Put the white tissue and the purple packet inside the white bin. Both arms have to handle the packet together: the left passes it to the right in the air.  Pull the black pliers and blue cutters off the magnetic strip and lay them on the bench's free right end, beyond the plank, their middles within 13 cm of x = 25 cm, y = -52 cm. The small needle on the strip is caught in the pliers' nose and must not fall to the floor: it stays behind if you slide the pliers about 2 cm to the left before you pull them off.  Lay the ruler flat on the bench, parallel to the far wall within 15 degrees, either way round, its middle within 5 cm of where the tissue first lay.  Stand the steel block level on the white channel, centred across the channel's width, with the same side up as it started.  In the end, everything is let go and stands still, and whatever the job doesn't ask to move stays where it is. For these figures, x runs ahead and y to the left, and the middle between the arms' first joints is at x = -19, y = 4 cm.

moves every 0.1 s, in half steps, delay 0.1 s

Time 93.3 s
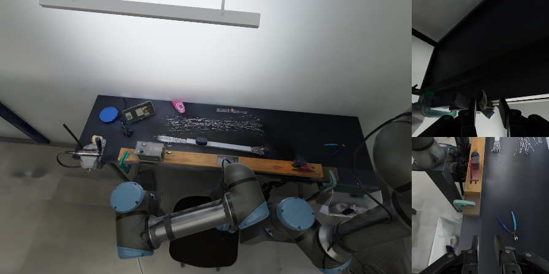C560 R689700358450586500499500600026 L588778339558442557425435511037

L520478518
L515482513
L511486509
L507490505
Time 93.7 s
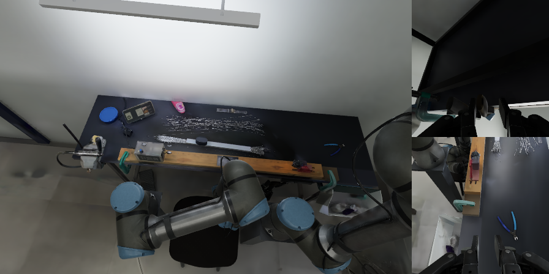C560 R689700358450586500499500600026 L591775341558442557425435511037

L504492504
L502494502500500498464
L502496502500500498464
L502496502502500498465
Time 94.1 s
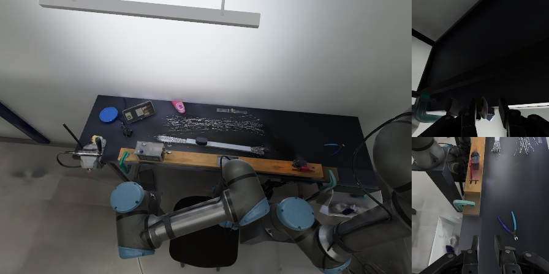C560 R689700358450586500499500600026 L591775342558442557425435511028

L500498500502500500480
L500498500500500500488
L500500500500500500488
L500500500500500500488
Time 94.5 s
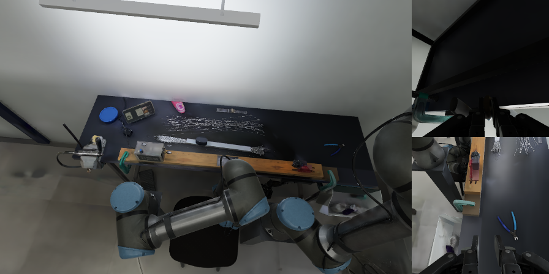C560 R689700358450586500499500600026 L592774342558441557424436510013

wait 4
L494500501
L490502501
L480502502
L474504503
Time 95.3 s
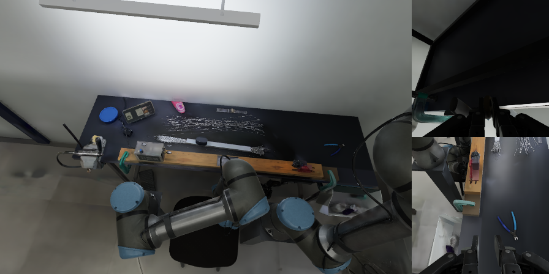C560 R689700358450586500499500600026 L591774342558441557424436510013

L466506503
L466506503
L476506504
L478506502
